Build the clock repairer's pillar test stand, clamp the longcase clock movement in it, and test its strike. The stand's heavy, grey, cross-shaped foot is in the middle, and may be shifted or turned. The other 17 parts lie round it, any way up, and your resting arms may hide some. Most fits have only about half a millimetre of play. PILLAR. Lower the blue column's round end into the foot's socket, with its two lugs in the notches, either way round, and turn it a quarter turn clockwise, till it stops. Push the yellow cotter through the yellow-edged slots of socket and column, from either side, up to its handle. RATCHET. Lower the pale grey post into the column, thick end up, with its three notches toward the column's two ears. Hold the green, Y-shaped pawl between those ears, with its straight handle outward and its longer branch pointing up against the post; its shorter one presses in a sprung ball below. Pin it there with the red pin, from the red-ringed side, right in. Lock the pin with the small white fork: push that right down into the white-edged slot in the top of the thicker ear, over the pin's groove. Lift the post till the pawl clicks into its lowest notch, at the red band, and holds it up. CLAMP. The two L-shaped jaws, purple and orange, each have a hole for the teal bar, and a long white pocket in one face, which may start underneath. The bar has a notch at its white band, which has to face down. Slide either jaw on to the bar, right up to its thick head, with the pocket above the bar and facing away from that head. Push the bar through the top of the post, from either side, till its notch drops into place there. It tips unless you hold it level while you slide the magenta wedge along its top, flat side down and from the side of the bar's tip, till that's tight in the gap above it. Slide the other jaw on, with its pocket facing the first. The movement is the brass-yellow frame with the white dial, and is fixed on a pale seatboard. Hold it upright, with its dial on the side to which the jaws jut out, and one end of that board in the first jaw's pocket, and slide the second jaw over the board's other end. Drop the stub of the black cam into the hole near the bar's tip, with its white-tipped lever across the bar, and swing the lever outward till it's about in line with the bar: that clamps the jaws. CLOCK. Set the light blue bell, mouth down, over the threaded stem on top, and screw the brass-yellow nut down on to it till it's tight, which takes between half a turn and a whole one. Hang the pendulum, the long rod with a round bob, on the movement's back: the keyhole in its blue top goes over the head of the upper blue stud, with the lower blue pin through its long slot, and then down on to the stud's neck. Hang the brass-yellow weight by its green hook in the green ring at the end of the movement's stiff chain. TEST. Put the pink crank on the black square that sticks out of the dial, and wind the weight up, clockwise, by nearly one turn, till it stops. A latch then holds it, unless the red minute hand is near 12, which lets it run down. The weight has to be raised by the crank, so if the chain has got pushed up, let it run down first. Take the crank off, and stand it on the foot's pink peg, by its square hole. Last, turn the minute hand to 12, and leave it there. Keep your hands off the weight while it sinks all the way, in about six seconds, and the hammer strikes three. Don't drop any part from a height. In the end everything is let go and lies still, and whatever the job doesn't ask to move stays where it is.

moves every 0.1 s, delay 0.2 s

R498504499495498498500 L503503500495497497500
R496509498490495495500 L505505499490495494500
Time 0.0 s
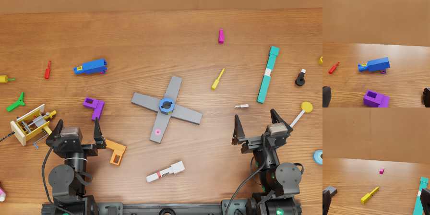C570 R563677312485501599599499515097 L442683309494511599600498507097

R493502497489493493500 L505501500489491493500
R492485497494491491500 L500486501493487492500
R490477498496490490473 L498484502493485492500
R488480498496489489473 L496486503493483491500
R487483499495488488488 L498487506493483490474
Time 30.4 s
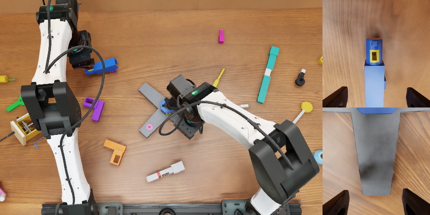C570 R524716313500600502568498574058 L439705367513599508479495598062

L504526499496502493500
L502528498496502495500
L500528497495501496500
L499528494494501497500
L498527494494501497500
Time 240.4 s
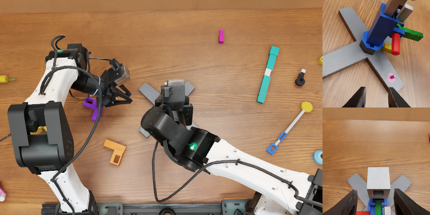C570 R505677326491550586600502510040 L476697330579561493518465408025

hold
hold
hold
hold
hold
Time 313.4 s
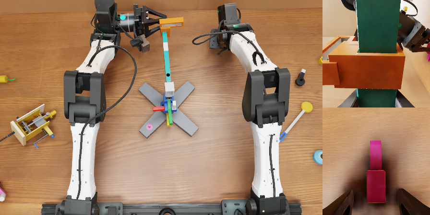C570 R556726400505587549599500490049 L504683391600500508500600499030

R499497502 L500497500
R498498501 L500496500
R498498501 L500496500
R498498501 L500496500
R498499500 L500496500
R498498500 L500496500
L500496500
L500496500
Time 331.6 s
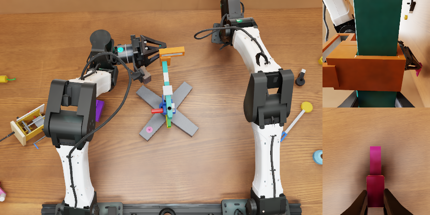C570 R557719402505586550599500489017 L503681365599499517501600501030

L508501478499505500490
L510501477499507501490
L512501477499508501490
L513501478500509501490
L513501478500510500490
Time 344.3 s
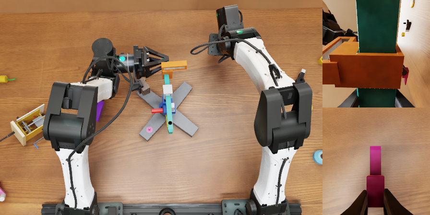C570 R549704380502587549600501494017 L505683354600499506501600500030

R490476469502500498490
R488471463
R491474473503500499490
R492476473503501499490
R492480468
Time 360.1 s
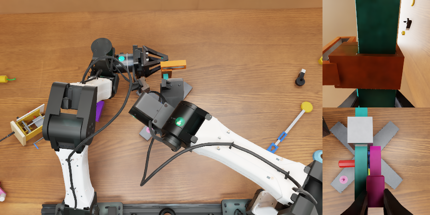C570 R508679313504587550600492506017 L505683355600499507501600501030

R481495502500498506490
R480495502500498507490
R480495502500498507490
R480495503501498507490
R481495503501499507490
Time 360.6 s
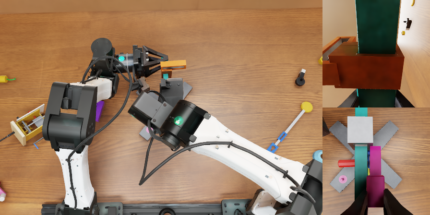C570 R508679313505587549599491506017 L505683355600499507501600501030

R483495504501499507490
R483495504501499508490
R484495505501499508490
R484495504501499507490
R484496504501499507490
R484495504501499508490
R484495504501499507490
R484496504501499507490
R484495504501499508490
R484495504501499507490
R484496504501499507490
R484495504501499508490
R484496504501499507490
R484496504501499507490
R484495504501499507490
R484495504501499507490
R487497500501499506490
R489498497500499505490
R491499494500499504490
R488498493500498505490
R486497492501498507490
R486497492501498507490
R485497492501498507490
R484496493501498508490
R485496495501498507490
R486497497501498507490
R486496497501498507490
R486496497501498507490
R486496497501498507490
R486496497501498507490
R486497497501498507490
R486496497501498507490
R486497497501498507490
R486496497501498507490
R486496497501498507490
R486496497501498507490
R486496497501498507490
R486496497501498507490
R486496497501498507490
R490498497500499505490
R493499497500499503490
R494499497
R492499496500499503490
R490498495501498504490
R488497495501498506490
R487497494501498506490
R486496494501498507490
R484496493501498508490
R484496493501498508490
R485496493501498508490
R485496493501498508490
R485496493501498508490
R484496493501498508490
R485496493501498508490
R485496493501498508490
R484496493501498508490
R485496493501498508490
R485496493501498508490
R485496493501498508490
R485496493501498508490
R485496493501498508490
R490497495501498505490
R493498497500499503490
R496499499500500502490
R497499499
R495498499501500503490
R493498498501499504490
R492497498501499505490
R490497497501499505490
R489497496501499506490
R488496496501499507490
R486496495501498507490
R485495494501498508490
R485495495501498508490
R485496495501498508490
R485496494501498508490
R485496494501498508490
R485496494501498508490
R485495494501498508490
R485496494501498508490
R485496495501498508490
R486495495501498508490
R486496494501498508490
R485496494501498508490
R485496494501498508490
R486496494501498508490
R490497496500499505490
R493498497500499503490
R495499499500499502490
R495499499
R493498498500499504490
R491498497501499505490
R490497497501499506490
R488497496501499506490
R487496495501498507490
R485496495501498508490
R485496495501498508490
R485496495501498508490
R485496495501498508490
R485496495501498508490
R486496495501498508490
R486496495501498508490
R486496495501498508490
R486496495501498508490
R486496495501498508490
R485496495501498508490
R485496495501498508490
R486496495501498508490
R486496495501498508490
R490497497500499505490
R494498500500499503490
R495499501500500502490
R493498501
R491497502500499504490
R489496502501499505490
R488496502501499505490
R486495503501499506490
R484495503501499507490
R483494503501498507490
R481493503501498508490
R481493503501498508490
R481493503501498508490
R482493503501498508490
R482493503501498508490
R481493503501498508490
R482493503501498508490
R482493503501498508490
R481493503501498508490
R482493503501498508490
R482493503501498508490
R481493503501498508490
R482493503501498508490
R482493503501498508490
R489496502500499505490
R496499501500500502490
R498500501500500501490
R496499501
R495499501500499502490
R494499501
R493498501500499503490
R492498502500499504490
R492498502501499504490
R491498501501499504490
R490497501500499505490
R489497502501499505490
R488497502501499505490
R488496502501499506490
R487496502501499506490
R486496502501499507490
R485496502501499507490
R484495502501498507490
R484495503501498508490
R483495503501498508490
R482495502501498508490
R482494502501498508490
R481494502501498508490
R481494503501498508490
R480494503501499508490
R482494504501499508490
R483494505501499508490
R484494505501499508490
R485495505501499508490
R485494505501499508490
R484495505501498508490
R484495504501498508490
R484495504501498508490
R483495504501498508490
R483495504501498508490
R484495504501498508490
R484494504501498508490
R483495504501498508490
R483495504501498508490
R483495504501498508490
R484495504501498508490
R484495504501498508490
R487496500501498506490
R490497497500499504490
R493498496500499504490
R491497496501499505490
R488496494501499507490
R488496494501499507490
R487496494501499507490
R486495494501498508490
R486495497501499508490
R487496499501499508490
R487496499501499508490
R487496498501499507490
R487496498501499508490
R487495499501499508490
R487496498501499508490
R487496498501499508490
R487496498501499507490
R487496498501499507490
R487496499501499508490
R487495499501499508490
R487496498501499507490
R487496498501499507490
R487495499501499508490
R490497498500499505490
R493498497500499503490
R494499496
R492498496500499504490
R490497495500498505490
R489497495501498505490
R487496494501498506490
R486496494501498507490
R485495493501498508490
R485495493501498508490
R485495493501498508490
R485495493501498508490
R485495493501498508490
R485495493501498508490
R485495493501498508490
R485495493501498508490
R485495493501498508490
R485495493501498508490
R485495493501498508490
R485495493501498508490
R485495493501498508490
R485495493501498508490
R489497495501498505490
R493498497500499504490
R495499498500499502490
R496499499
R494498498501499503490
R492497497501499504490
R490497496501499505490
R488496496501498506490
R487496495501498507490
R485495494501498508490
R485495494501498508490
R486495494501498508490
R486495494501498508490
R486495494501498508490
R486495494501498508490
R486495494501498508490
R486495494501498508490
R486495494501498508490
R486495494501498508490
R486495494501498508490
R486495494501498508490
R486495494501498508490
R486495494501498508490
R490497496501498505490
R493498497500499503490
R496498498500499502490
R495498499
R493498498501499504490
R492497497501499504490
R490496496501499505490
R488496496501498506490
R487495495501498507490
R485495495501498508490
R485495495501498508490
R486495494501498508490
R486495494501498508490
R486495495501498508490
R486495495501498508490
R486495494501498508490
R486495494501498508490
R486495494501498508490
R486495495501498508490
R486495495501498507490
R486495494501498507490
R486495495501498508490
R486495495501498508490
R491497497500499505490
R496499499500499502490
R494498499
R492497499501499504490
R490496499501499505490
R489496499501498506490
R487495499501498506490
R486495499501498507490
R486496500501498507490
R487496501501498507490
R485497501501498507490
R484498501501498507490
R483496501501498507490
R483495501501498507490
R485493501501498507490
R486492502501498507490
R488493502501498507490
R489493503501498507490
R489495502501498507490
R488497502501498507490
R486496501501498507490
R486496501501498506490
R485494502501498506490
R484493503501498506490
R484493503501498507490
R484493503501498507490
R484493503501498507490
R484493503501498507490
R484493503501498506490
R484493503501498506490
R484493503501498507490
R484493503501498507490
R484493503501498507490
R484493503501498507490
R484493503501498507490
R484493503501498507490
R484493503501498507490
R490496502501499504490
R496498500500500502490
R496499500
R494498501
R493498501
R492498501501499503490
R491497501501499503490
R491497501501499504490
R490497502501499504490
R489497502501499504490
R488496502501499505490
R487496502501498505490
R486496502501498506490
R486495502501498506490
R485495502501498506490
R484495502501498507490
R483494503501498507490
R482494503501498507490
R482494503501498507490
R481494503501498507490
R480493503501498507490
R480493503501498507490
R479493503501498507490
R481493504502498508490
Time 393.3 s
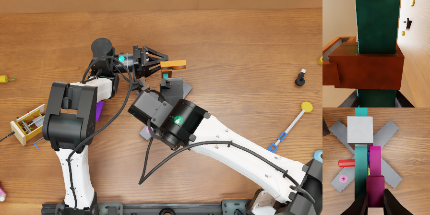C570 R508679313505587549599492506017 L505683355600499507501600501030

R482494505502498508490
R483494505502498508490
R484494505502498508490
R484494505502498508490
R484494505502498508490
R484494505502498508490
R484494505502498508490
R484494505502498508490
R484494505502498508490
R484494505502498508490
R484494505502498508490
R484494505502498508490
R484494505502498508490
R484494505502498508490
R484494505502498508490
R484494505502498508490
R487496501501499506490
R490497498501499505490
R492498496501499504490
R490497495501499505490
R487496494501498507490
R487496493501498507490
R486496494501498507490
R485495494502498508490
R485495496502498508490
R486496498501498507490
R486496498501498507490
R486495498502498508490
R486495498501499508490
R486496498501498507490
R486495498501498508490
R486495498501498508490
R486495498501498508490
R486495498501498508490
R486495498501499508490
R486496498501499508490
R486495498501498508490
R486495498501498507490
R486495498501498507490
R490497498501499505490
R493498497501499503490
R495499497500499502490
R493498497501499503490
R491497496501498505490
R489497495501498505490
R488496495501498506490
R486496494502498507490
R485495494502498508490
R485496494502497508490
R485495494502498508490
R485495494501498507490
R485495494501497507490
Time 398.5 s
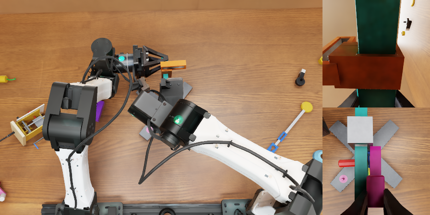C570 R508679313505587549599492506017 L505683355600499507501600501030

R485495494501497507490
R485495494501497507490
R485495494501498507490
R485495494501498507490
R485495494501497507490
R485495494501497507490
R485495494501498507490
R485495494501498507490
R485495494501497507490
R490497496501498505490
R494498497501499503490
R496499499500500502490
R497499499
R495498498
R493498498501499503490
R492497497501499504490
R491497497501499505490
R489496496501499505490
R488496496501498506490
R487495495501498507490
R486495495501498507490
R486495495501498507490
R486495495501498507490
R486495495501498507490
R486495495501498507490
R486495495501498507490
R486495495501498507490
R486495495501498507490
R486495495501498507490
R486495495501498507490
R486495495501498507490
R486495495501498507490
R486495495501498507490
R486495495501498507490
R490497496501498505490
R493498497500499503490
R496499499500499502490
R496498499
R494498498501499503490
R492497497501499504490
R491497497501499505490
R489496496501498506490
R487496495501498506490
R486495495501498507490
R486495495501498507490
R486495495501498507490
R486495495501498507490
R486495495501498507490
R486495495501498507490
R486495495501498507490
R486495495501498507490
R486495495501498507490
R486495495501498507490
R486495495501498507490
R486495495501498507490
R486495495501498507490
R486495495501498507490
R491497497501499504490
R497499500500499502490
R495498500
R492497499501499504490
R491497499501499504490
R489496499501498505490
R488496499501498506490
R487495499501498507490
R487495500501498507490
R488496501501498507490
R486497501501498507490
R485498502501498506490
R484497501501498506490
R483496501501498506490
R483494501501498506490
R482493501501498506490
R484491502501498506490
R485490502501498507490
R487491502501498507490
R489491503502498507490
R489492503502498507490
R490494503501498507490
R489495502501498507490
R487497501502498507490
R487496501502498506490
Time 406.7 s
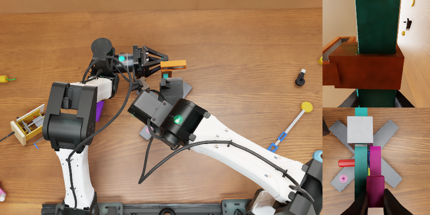C570 R508679313505587548599492506017 L505683355600499507501600501030

R487496501501498506490
R485494502502498506490
R484493503502498506490
R484493503502498506490
R484493504502498506490
R484493504502498506490
R484493503502498506490
R484493503502498506490
R484493504502498506490
R484493503502498506490
R484493503502498506490
R484493503502498506490
R484493503502498506490
R484493504502498506490
R484493503502498506490
R484493503502498506490
R491496502501499504490
R496498501500499502490
R496499501
R495498501
R494498501
R493498501501499503490
R492497501501499503490
R491497502501499504490
R490497502501498504490
R490496502501498504490
R489496502501498504490
R488496502501498505490
R487495502501498505490
R486495502501498506490
R485495503502498506490
R485495503502498506490
R484494503502497507490
R483494503502497507490
R483494503502497507490
R482494503502498507490
R481493503502498507490
R481493503502498507490
R481493504502498507490
R482493504502498507490
R483493505502498507490
R484494505502498507490
R485494506502498507490
R485494506502498507490
R485494505502498507490
R485494505502498507490
R485494505502498507490
R485494505502498507490
R485494505502498507490
R485494505502498507490
R485494505502498507490
R485494505502498507490
R485494505502498507490
R485494505502498507490
R485494505502498507490
R485494505502498507490
R494494501502498506490
R501494497502498506490
R504495495502498506490
R503491494502498505490
R502487492501498503490
R500486492501498503490
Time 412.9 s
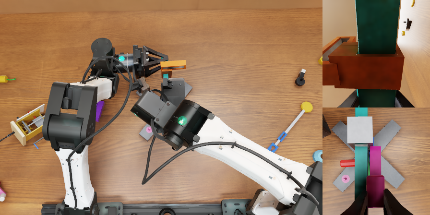C570 R508679313502587549600495506017 L505683355600499507501600501030

R497485492501498503490
R494485492501498503490
R491486492502498503490
R491488493502498503490
R489491494502498503490
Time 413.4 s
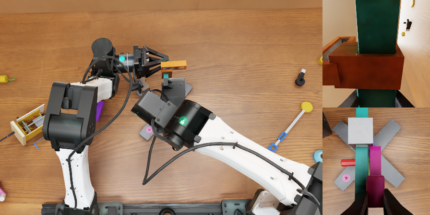C570 R508678313501588548600495506017 L505683354600499506501600501030

R488495494501498502490
R499502497 L498500502
R504503499500501497490 L498499502
R505501499501501497490 L498500502
R506499498501501497490 L498500501
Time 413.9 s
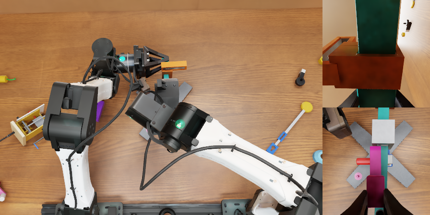C570 R503676311495587549600501509017 L505683354600499506501600501030

R507499499501502497490 L498500501
R507499499501502497490
R507499498501502497490
R507499499501501497490
R507499500502501497490
R506499500502501498490
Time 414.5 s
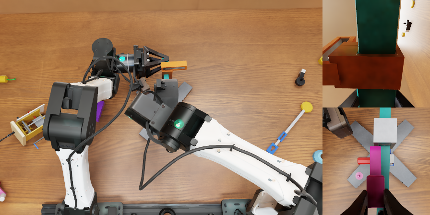C570 R502677311495587548600501509017 L505683354600499506501600501030

R505499500
R504500499
R503500499
R502500499
R502501498
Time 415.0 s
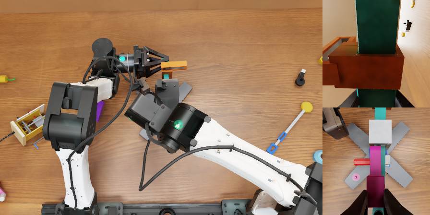C570 R503676311497587550600499508017 L505683354600499506501600501030

R502501498
R502501498
R502501498
hold
hold
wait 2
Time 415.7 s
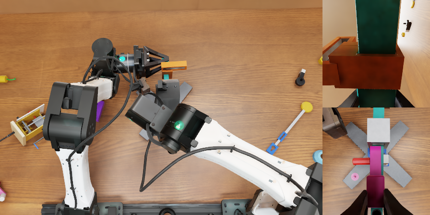C570 R504677311498587550600498508017 L505683354600499506501600500030

hold
R501501501
R503502501
R502503502501501500490
R500503503
R499501504
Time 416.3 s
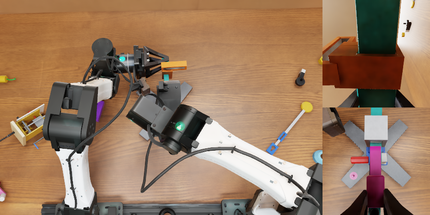C570 R505677311498587549600498508017 L505683354600499506501600500030

R499501504
R499501503
R499500503
R499501503
R499500503
R499501503
R500501502
hold
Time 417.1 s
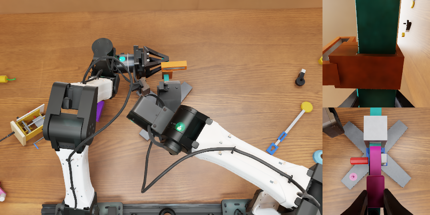C570 R505678311498586550600498507017 L505683354600499506501600500030

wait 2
R500501502
R501500504
R501501504
R500501505
R501501506
R501501508
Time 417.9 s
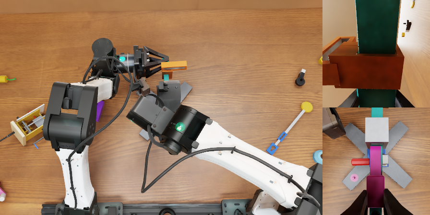C570 R504678311497586551600499507017 L505683354600499506501600500030

R500501507
R500501505
R499501504
R499501504
R499501504
